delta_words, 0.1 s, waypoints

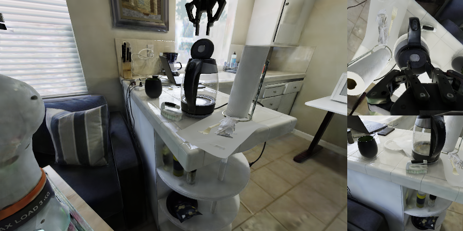R 103 -65 588, -1 100 -1, -89 0 46, 36. Camera 579, 1 42 91, 100 -2 0

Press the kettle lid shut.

R right 17 down 44 away 32 tipaway 1 cw 2 open 1
